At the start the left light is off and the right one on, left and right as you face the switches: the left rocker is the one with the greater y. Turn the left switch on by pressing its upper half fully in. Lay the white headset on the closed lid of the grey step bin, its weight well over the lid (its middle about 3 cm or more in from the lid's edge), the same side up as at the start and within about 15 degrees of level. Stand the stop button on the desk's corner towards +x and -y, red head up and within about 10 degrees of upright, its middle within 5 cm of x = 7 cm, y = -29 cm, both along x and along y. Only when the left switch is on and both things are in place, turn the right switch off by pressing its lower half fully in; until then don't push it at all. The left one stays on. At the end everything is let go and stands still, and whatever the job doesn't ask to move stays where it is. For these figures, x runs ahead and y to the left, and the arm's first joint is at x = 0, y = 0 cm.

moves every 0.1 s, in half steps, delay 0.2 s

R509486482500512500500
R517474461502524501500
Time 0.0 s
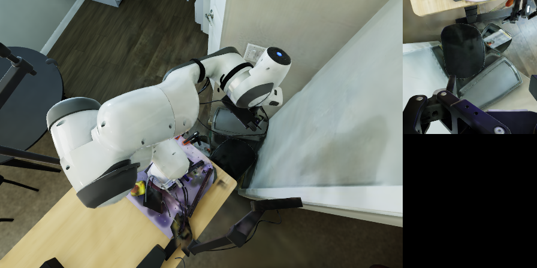C574 R544687315490598486436504577088e452591262

R524460442502532501500
R525458441502534501500
R524456442501534502500
R527456439503536503500
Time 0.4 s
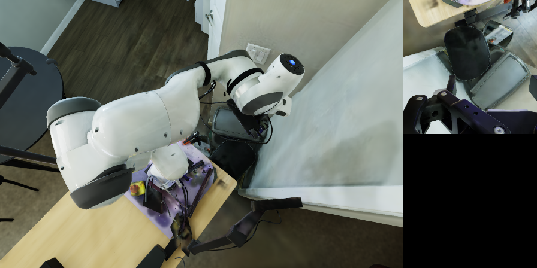C574 R548682308488599489449503586088e451591262

R529456440503538503500
R529458440501538502500
R525458441501536502500
R525458439502536501500
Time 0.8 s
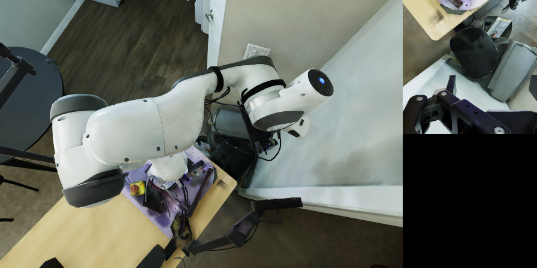C574 R554672293484599495478501598088e450591263

R516464436502534501500
R507470438501532502500
R502480455501522502500
R499482452500520500500
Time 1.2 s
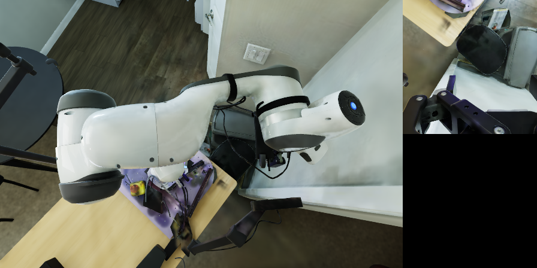C574 R558664280483599501505500600088e451590265

R495482445500526500500
R492482440500524500500
R490480441500524500500
R490482439499526502500
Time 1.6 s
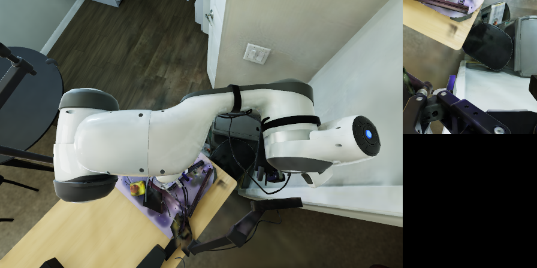C574 R558660269483598504523500597088e450590266

R488482439500524500500
R488482439500524500500
R488484439500526500500
R488484440500524500500
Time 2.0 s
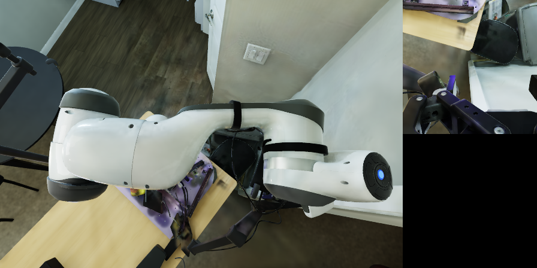C574 R556656256484598507541500591088e448591266

R484486439500524500500
R479488442499526502500
R478492446499522502500
R473494449500524500500
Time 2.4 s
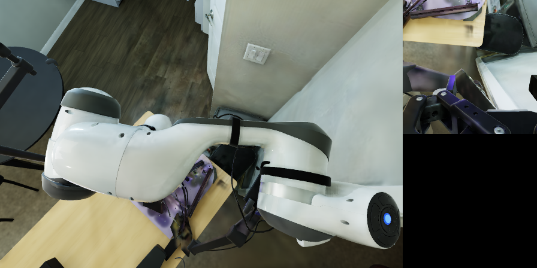C574 R552653243486599510558500582088e446591266

R466498451500528500500
R463498452500524500500
R461500454500522500500
R463502452498526499500
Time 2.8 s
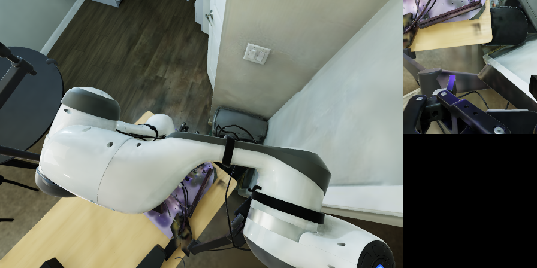C574 R546652232488598513572500569088e444592267

R463502452500524500500
R463500454501524498500
R462502452500526500500
R463500452500522500500
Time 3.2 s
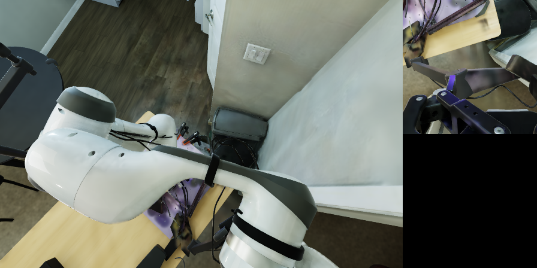C574 R539652222491598515584500555088e440593268

R460502458500524500500
R455506460499528502500
R456508463500522500500
R453512468501522498500
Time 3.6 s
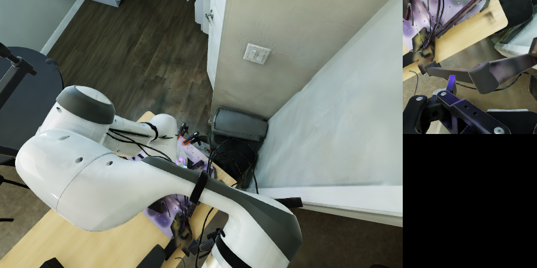C574 R531653213493598516593500537088e438594270

R448516471500526500500
R448518471500524500500
R447518473501522498500
R446520477502526501500
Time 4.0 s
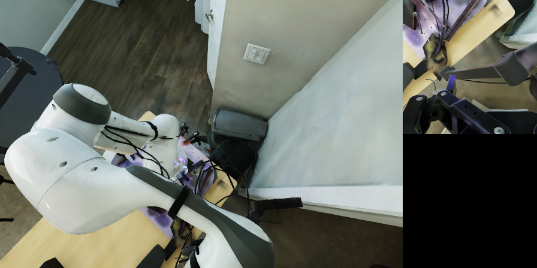C574 R520655205496598518598500519088e434595272

R444522476502524499500
R445520474501524498500
R443522474500526500500
R444522476500524500500
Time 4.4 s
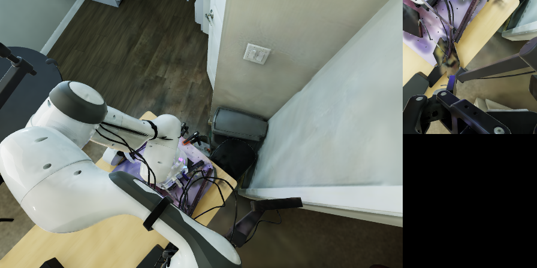C574 R508659200500598520600500501088e429597276

R445524481500524500500
R444526484502526501500
R447528487502524499500
R448532494501522498500
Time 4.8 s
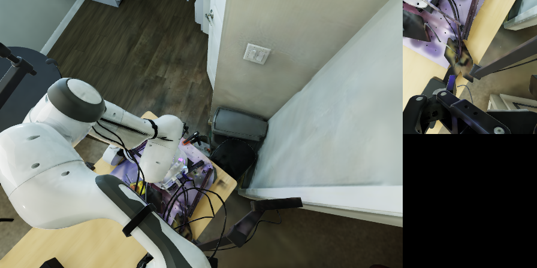C574 R496664195503598521598500482088e426598280

R446538499501524498500
R448540502501524498500
R447540504501524498500
R450540509502524499500
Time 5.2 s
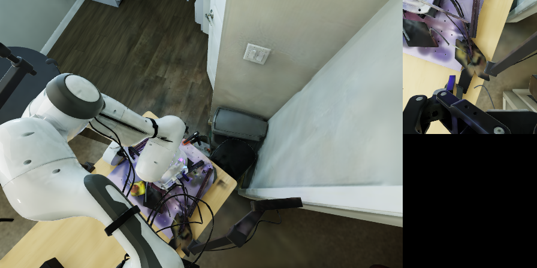C574 R485671194508597521593500464088e423601285

R448544508502524499500
R446544506501524498500
R448544508501526498500
R448544508501524496500
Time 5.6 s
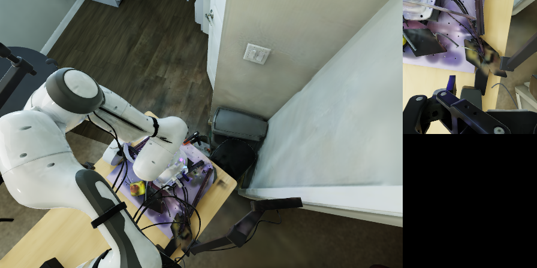C574 R474679195513597521585500447088e420603292

R447542512501522498500
R450542517502522499500
R451542520502522499500
R454542524501520498500
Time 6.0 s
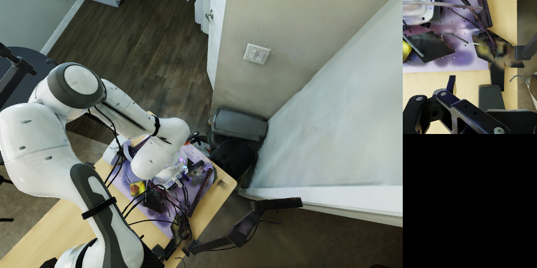C574 R462688198518596520574500433088e419606299

R456540531499518498500
R456542538499516498500
R473526522500510500500
R477524523500508500500
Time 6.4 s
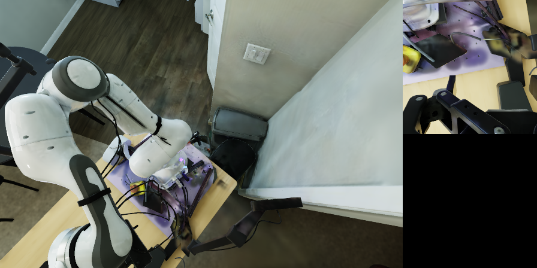C574 R452696203522596518563500423088e419609307

R472528532500510500500
R455542548501514498500
R472528534499510498500
R476526527499508498500
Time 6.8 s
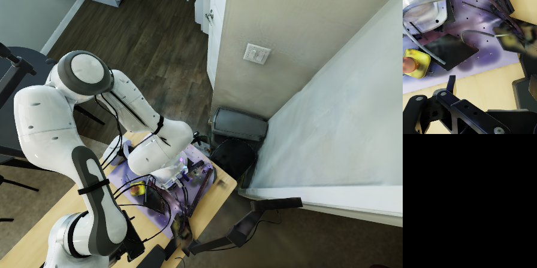C574 R446703210524595517557501418088e421611314

R471530531500510500500
R456542546501514498500
R472528532499510498500
R475526528498508499500
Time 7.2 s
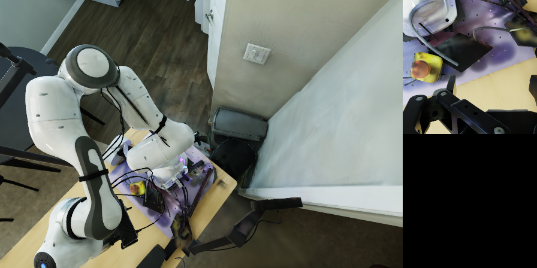C574 R439709217527595516550501413088e423614322

R468530533500510500500
R458542546501514498500
R473528530499510498500
R476526527500508500500
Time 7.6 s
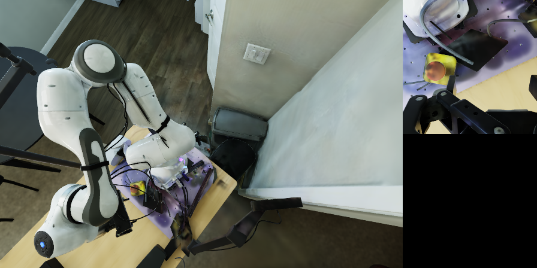C574 R432715225529595514542500409088e428616329

R468530533500510500500
R458540544501514498500e521514529
R472528532499510498500e514514523
R482522520500506500500
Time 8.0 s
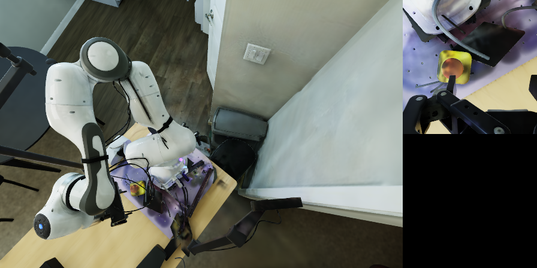C574 R425722232531594512535501406088e432618334

R481518517500506500500
R477520523500506500500
R483516518498504499500
R488514513500504500500
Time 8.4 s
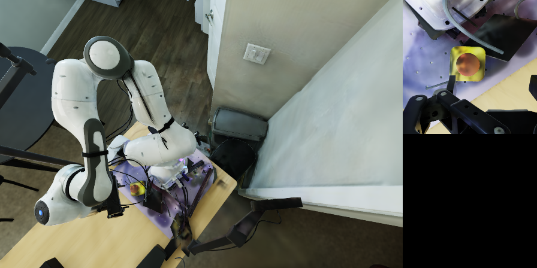C574 R421726237532594510529500404088e434619337

R491512510
R489510509500504500500
R489508509
R489508509
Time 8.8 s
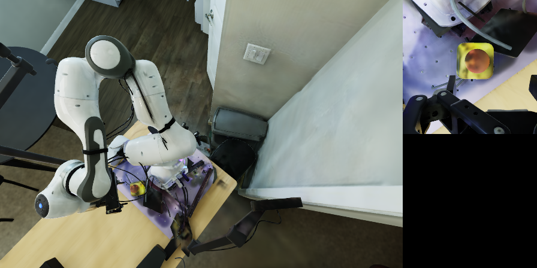C574 R419729240533594509527500404088e436620338

R491508510500502500500
R493506504e496510505
R495504503e496510505
hold
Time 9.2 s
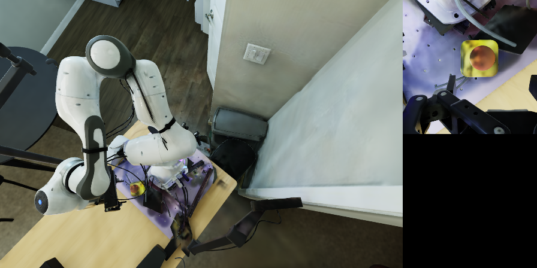C574 R417730242533594509525500403088e437620339

hold
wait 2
R501530502
R501560504500496500500
R509578505
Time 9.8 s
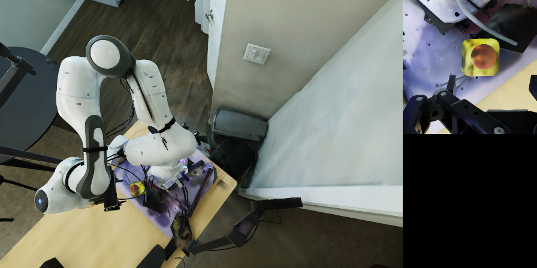C574 R416731242533594509525500403088e435621339

R514566502
R513554504
R509542505
R507534504
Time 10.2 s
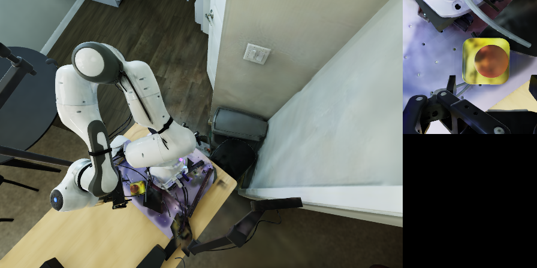C574 R419744243533594509527500404088e430621335

R508528502
R508524502
R506518502
R502510501
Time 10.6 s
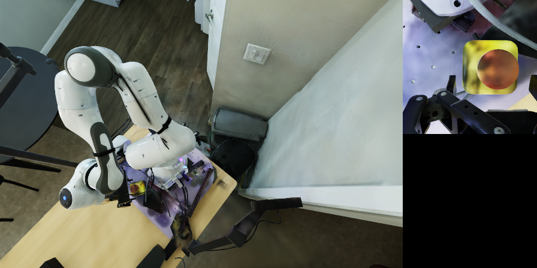C574 R420751244533594509527500404088e426622333

R504510501
R504512501
R506514502
R504510501
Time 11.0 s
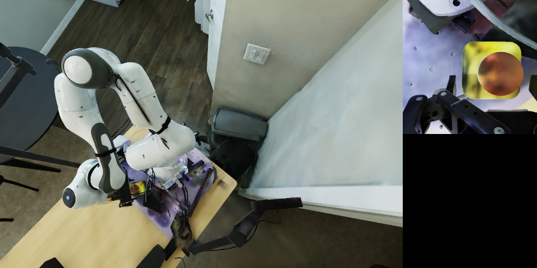C574 R421753244533594509527500404088e425622333

R502508501
R502508501e493510502
R502506501500498500460e495510503
R501502498500498500460
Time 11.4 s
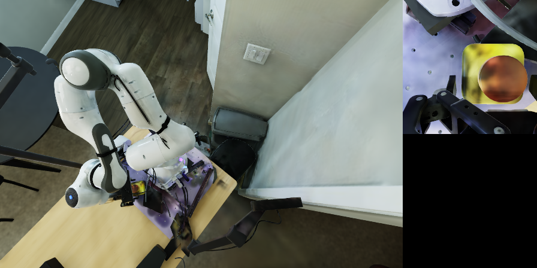C574 R422755244533594509527500404088e424623332

R498500499500500500460
R498498499500500500460
R500500500500500500460
R500500500500500500460
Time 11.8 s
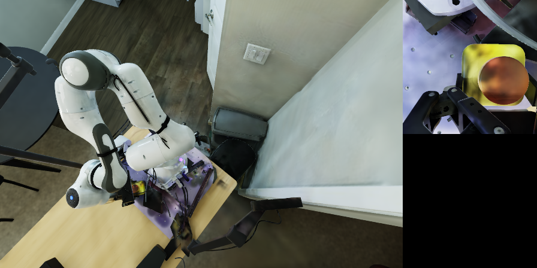C574 R422756244533594510527500404071e423624333

R500500500500500500460
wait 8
R497464497
R491430493
R493400490
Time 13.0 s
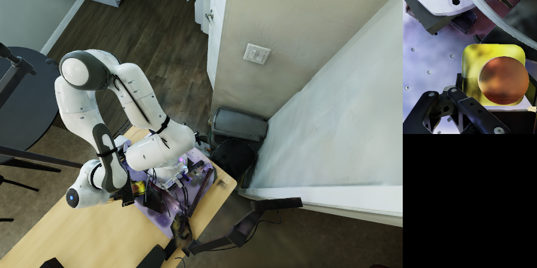C574 R422755244533594509527500404071e424624333

R499398487500496500490
R516400471500490500490
R527406462499488502490
R544414448499484502490
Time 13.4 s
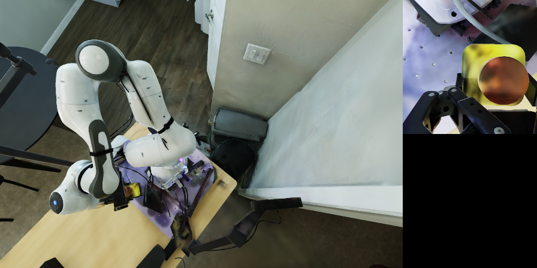C574 R421737241532594510530500405071e432620336

R552420442499480502490
R557424437499478502490
R555422437499478504490
R556422441499480504490
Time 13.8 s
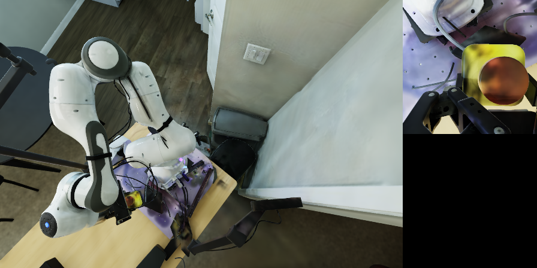C574 R431720229529595513543499410071e430620334

R556422441499480504490
R555422438499478502490
R553422438499478502490
R554422440499478504490
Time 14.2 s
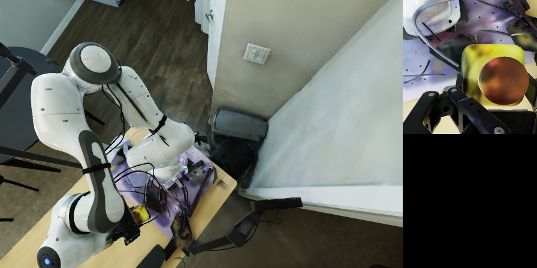C574 R443705216524596516557499418071e422617324

R554424442499478504490e498460427
R556426455501476502490e505462431
R556428462501472502490
R562428480502468501490
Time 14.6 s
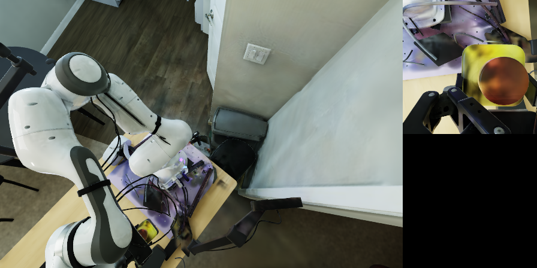C574 R456690204519597518571499430071e418611309

R563430489500466500490
R564432495500464500490
R564432495500464500490
R564434495502464501490
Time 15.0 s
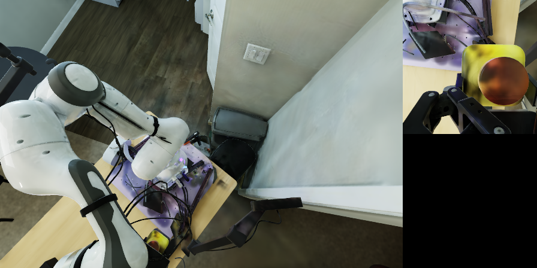C574 R470676199513597522587500450071e419605296

R564432495502464501490
R565436499502464501490
R563440503502464501490
R559454512500466500490
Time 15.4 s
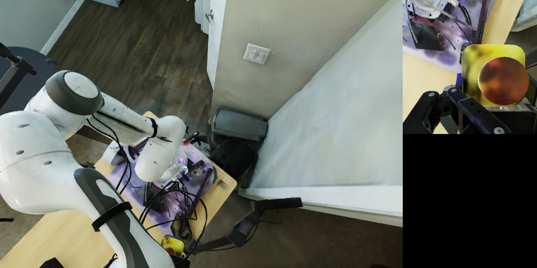C574 R485663198506597525597500477071e422601286

R557464520500468500490
R534480518500480500490
R534482520502480501490
R543482524502472501490
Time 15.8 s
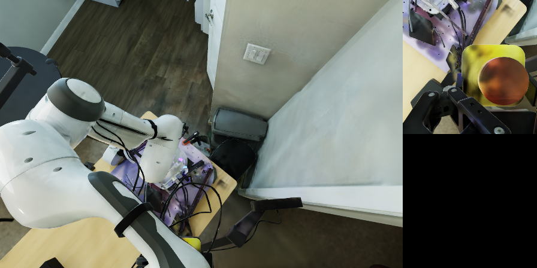C574 R498655201500597526600500501071e427598278

R539484523499478502490
R540486521499478502490
R542484526501472498490
R539484523500480500490
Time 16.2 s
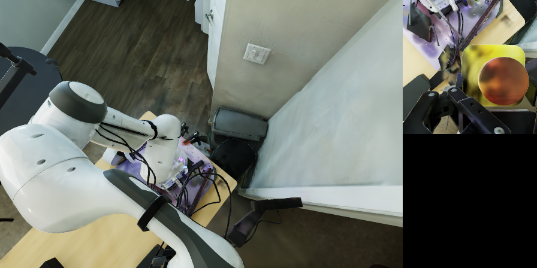C574 R507653206494597525598500520071e431596275

R540484521499480502490
R541484526502472501490
R537484525500478500490
R536488527499478502490
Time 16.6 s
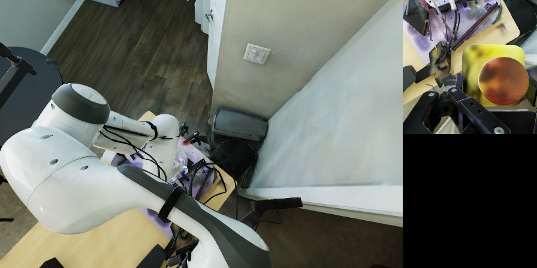C574 R515651210491597524594500535071e433595272

R536490533501472498490
R531490529500480500490
R528494533499480502490
R529496539502472501490
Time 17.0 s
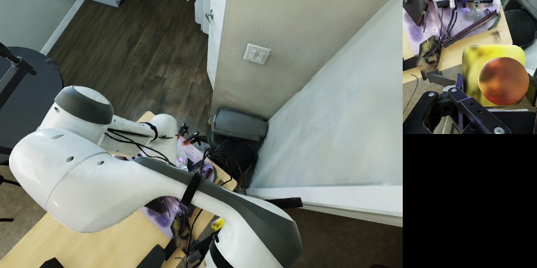C574 R526649218486597522583500555071e438594269

R527496539500478500490
R527500537500478500490
R526500541501472498490
R525498538498480499490
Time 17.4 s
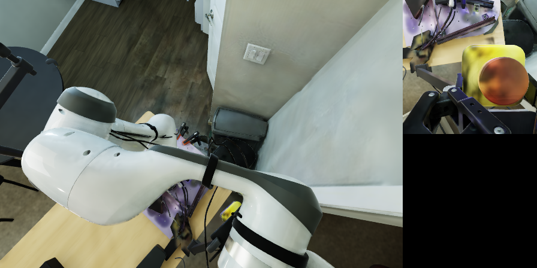C574 R532649226482596519572500569071e441593268

R527500539498480501490
R529500539500472500490
R527500537500478500490
R525502538500478500490
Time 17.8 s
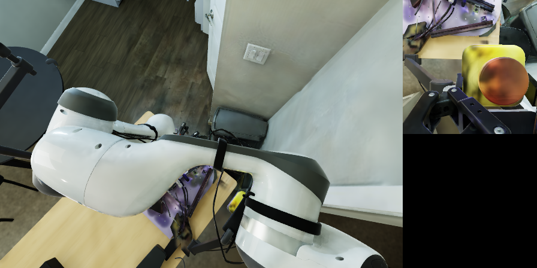C574 R539650234479597515557500582071e443592267

R524506542502470501490
R519504536498480499490
R515516535498480501490
R508522538502470501490
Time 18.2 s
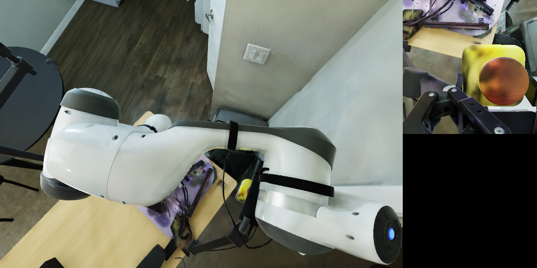C574 R545651244476596511540500592071e446591266

R505516535500480500490
R503522532498480499490
R497530532500470500490
R499528535498478501490
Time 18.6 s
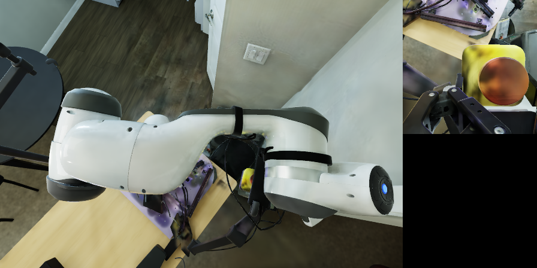C574 R548656252474596507523500597071e448591266

R502526536498480499490
R500526535500472500490
R500526531498480499490
R501528534498478501490
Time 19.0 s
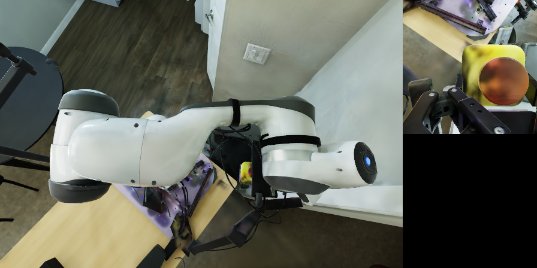C574 R548663260472596501504500600071e448591265

R500528535500470500490
R501526534498480501490
R501534527498482499490
R500540523500476500490
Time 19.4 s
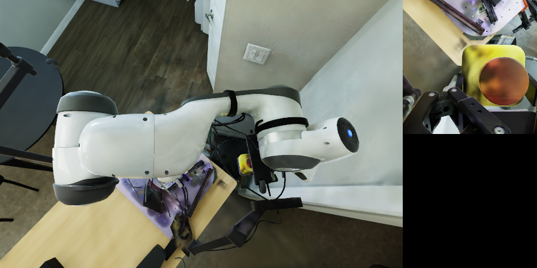C574 R548669268471596496486499599071e449591264

R499538525500482500490
R498544516498486501490
R498548506499486502490
R495558509498486501490
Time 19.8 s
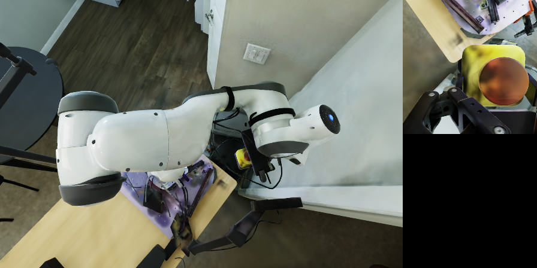C574 R549678275472596491470500595071e451590264

R496562505498488501490
R496560499498490501490
R494568498499490502490
R498544499500492500490
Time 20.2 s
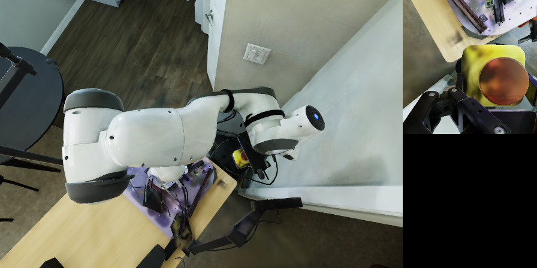C574 R548691277471595488461500592071e455589265

R498540499498494499490
R497548497498492499490
R494572500498490501490
R498548499500492500490
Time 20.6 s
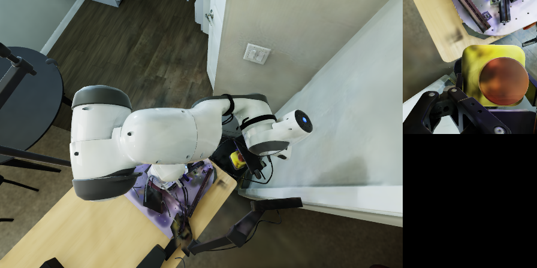C574 R547702278471595485455500589071e459589267

R500540494500494500490
R497548489500494500490
R495574488498494501490
R500546494
